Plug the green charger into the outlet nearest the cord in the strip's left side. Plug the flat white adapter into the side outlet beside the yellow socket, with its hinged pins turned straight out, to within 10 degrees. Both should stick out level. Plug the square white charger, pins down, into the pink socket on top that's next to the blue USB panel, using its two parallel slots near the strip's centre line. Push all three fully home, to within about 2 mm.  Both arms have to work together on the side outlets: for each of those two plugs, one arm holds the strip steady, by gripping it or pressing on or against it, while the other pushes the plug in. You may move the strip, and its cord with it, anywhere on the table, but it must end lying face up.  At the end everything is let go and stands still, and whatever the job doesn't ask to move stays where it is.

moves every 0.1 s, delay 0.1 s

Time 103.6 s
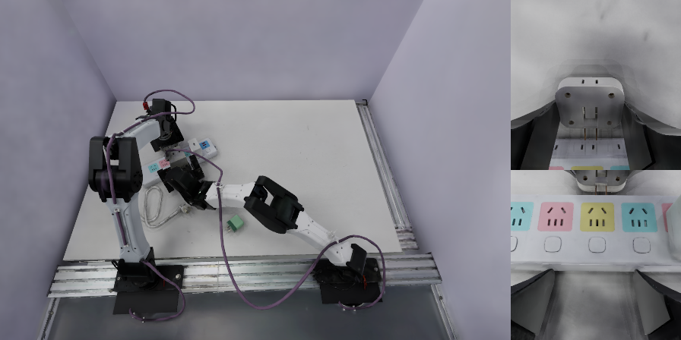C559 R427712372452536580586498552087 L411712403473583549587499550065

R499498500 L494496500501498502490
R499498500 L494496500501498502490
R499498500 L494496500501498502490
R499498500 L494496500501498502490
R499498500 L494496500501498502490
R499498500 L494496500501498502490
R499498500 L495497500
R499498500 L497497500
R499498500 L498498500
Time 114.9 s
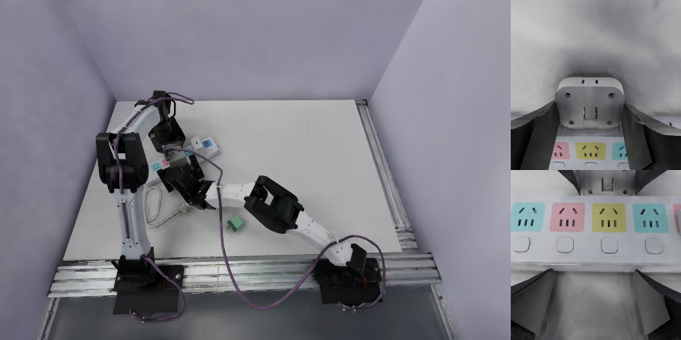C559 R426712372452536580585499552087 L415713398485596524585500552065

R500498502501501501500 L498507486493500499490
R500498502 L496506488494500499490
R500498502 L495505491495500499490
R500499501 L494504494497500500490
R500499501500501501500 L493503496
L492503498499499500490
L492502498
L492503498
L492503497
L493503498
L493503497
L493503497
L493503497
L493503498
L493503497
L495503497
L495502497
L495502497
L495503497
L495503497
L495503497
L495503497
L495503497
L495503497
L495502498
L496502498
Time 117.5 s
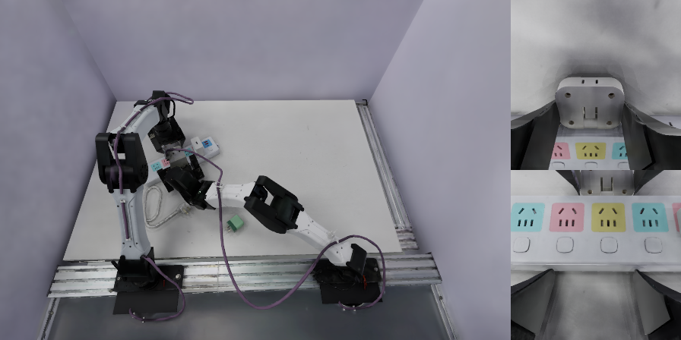C559 R426712372452536580586499551087 L415713398487596524585499552065

L497502498
L497502498
L498502498
L498502498
L498502499
L498502499
R505492489 L498502499499501501523
R511484478 L498502499499501501523
R517475469 L498502499499501501522
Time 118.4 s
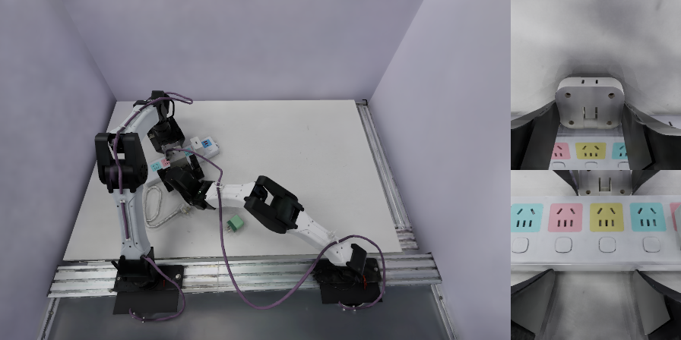C559 R428712372453536581587500550087 L415713397487596523585500552084

R520463465 L498501502
R522451480500498499500 L498501504
R528445500499498498500 L499501504
R543451519498498496500 L499501504
R558463530496498492500 L499501504
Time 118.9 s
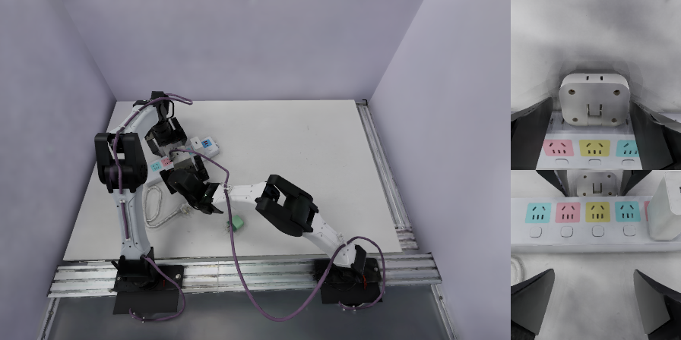C559 R435695367453533582587500550087 L415713397487597522585500552086

R569476532494497489500 L499489504
R570483527493495487500 L499476505
R569486516492493488500 L501460504
R567486508491492488500 L502449503502502501500
R568487502491491489500 L508442495502504501500
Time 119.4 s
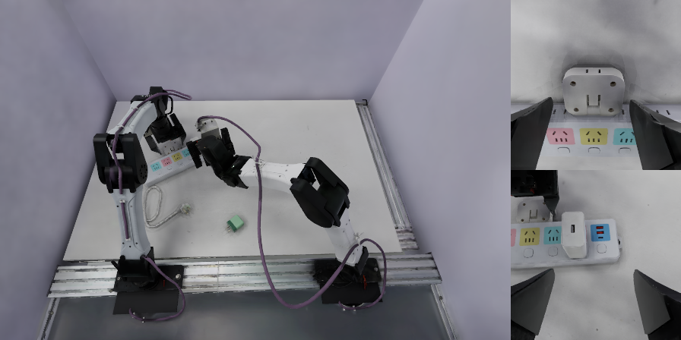C559 R462684383460539583589496545087 L415705398487596523586499552086

R570488499491491490500 L513436487501507501500
R572492493491491491500 L528437477502513501481
R573496489490491491500 L542436472504518500481
R572498483490491492500 L557450464506524500486
R571500478490491492500 L565466460506527499500
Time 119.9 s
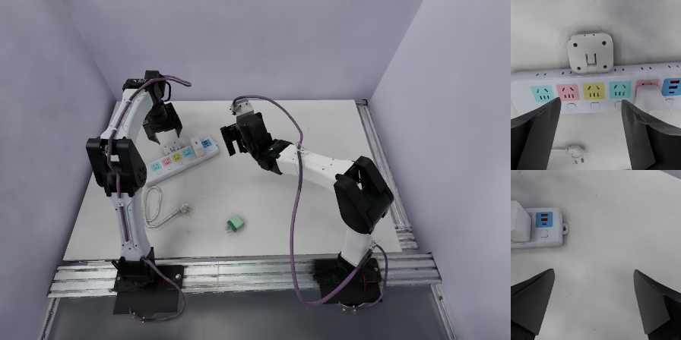C559 R491675387462545581589493546087 L423685392489596527592499540068

R571505471490491493500 L562484455505528499500
R569507466489491494500 L558491461507528499500
R566511460489490495500 L553495462509528498500
R564514456489490495500 L551495462511528497500
R561519449489490496500 L550498461512528496500
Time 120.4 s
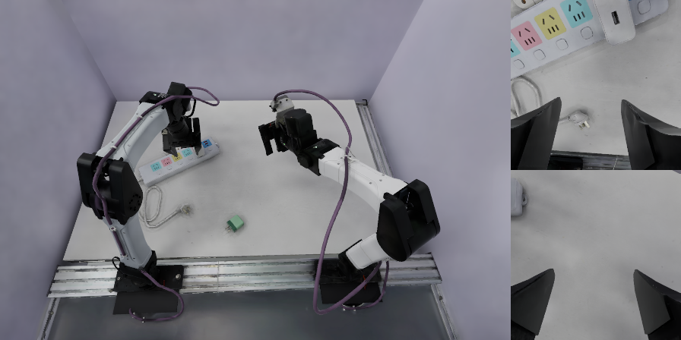C559 R523670380465551579589492545087 L445683367500596529600499503068

R557523444488490497500 L549500462513528496500
R552528439488490499500 L550505463512528496500
R547531436488489500500 L551509464511528496500
R537535436489489501500 L553511465511528496500
R528536438489489502500 L554513464511528495500
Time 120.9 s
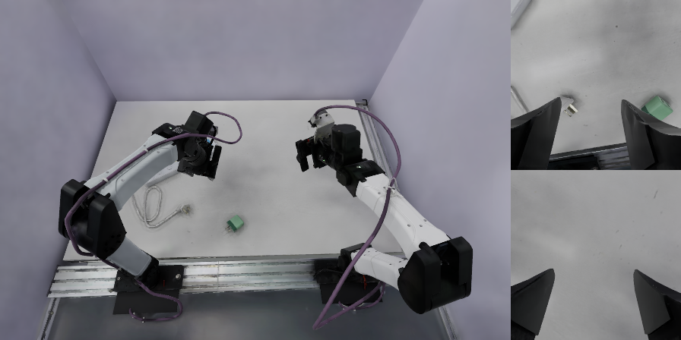C559 R547673364465554577589493545087 L461687348512593533595499468068

R515534446490489502500 L554513464511528495500
R507533453490489503500 L555513463510527494500
R502532459490489503500 L550510467510524494500
R500532461490490504500 L544509470509521494500
R497527468491491503500 L535507477508517494500
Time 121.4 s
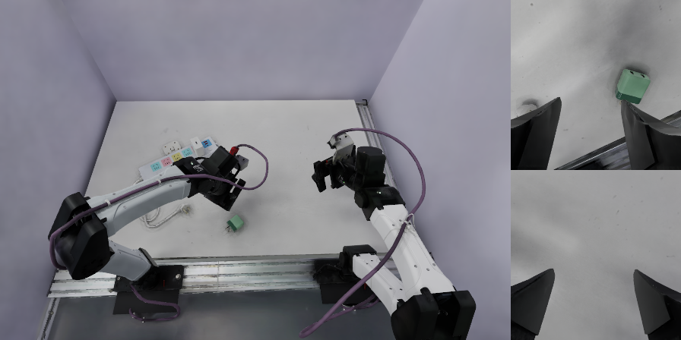C559 R554678353463555575588495547087 L475694332524591532580500441068

R492523475492491503500 L530504481507514494500
R490519481492492503500 L524502486507511494500
R490519484492493503500 L521501488506509495500
R491519484492493503500 L516499494505506495500
R491519485492494503500 L513498500505503496500
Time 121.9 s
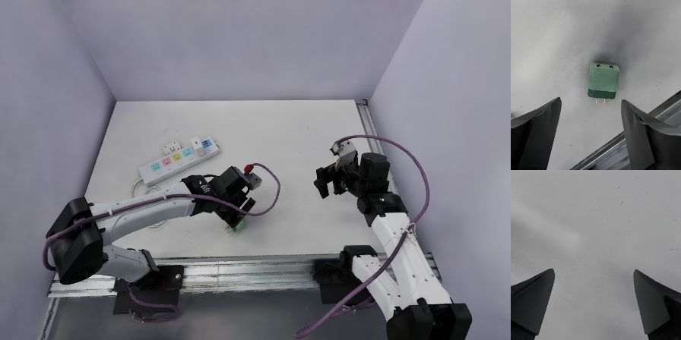C559 R555679351461554575587495549087 L482696324531590531571500430068

R491519485492494503500 L510497503504501496500
R492518485492494502500 L509497503504501496500
R492518485492494502500 L508498503504501497500
R492518485492494502500 L508498502504501497500
R492518485492494503500 L508498502503501497500
R492518485492494503500 L508498502503501497500
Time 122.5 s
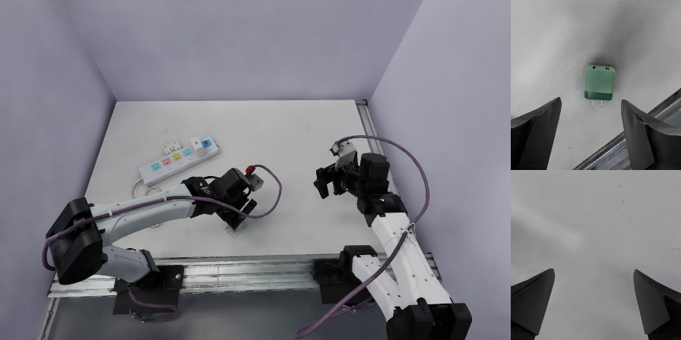C559 R554680350461555574587496549087 L482696324532589531571500429068

R492516487493495502500 L508498502503501497500
R494513489494496502500 L508498502503501497500
R494512490495496502500 L508498502503501497500
R494512490495496502500 L507498502503501497500
R494512490495496502500 L505498502503501498500
